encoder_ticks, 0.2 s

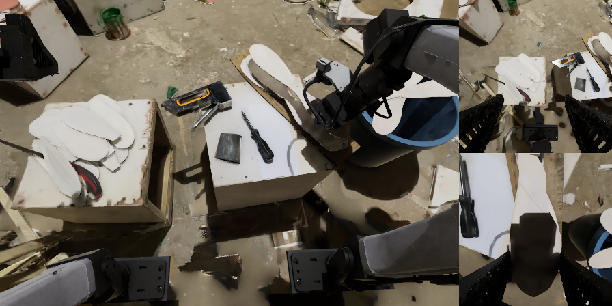R joints -7 98 69 -55 -8 -37, 326 -248 74, 13 13 -98, 50 -86 -5, 67. L joints 13 76 98 -84 7 10, 274 274 307, 47 -1 -88, 1 -100 1, 94. Camera 43 7 545, 39 -3 -92, -4 -100 2
1966,3160,2832,1425,1952,1623,67,2193,2918,3168,1094,2123,2159,94

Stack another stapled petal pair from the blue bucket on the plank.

1972,3152,2800,1461,1938,1643,63,2193,2918,3168,1094,2123,2159,94
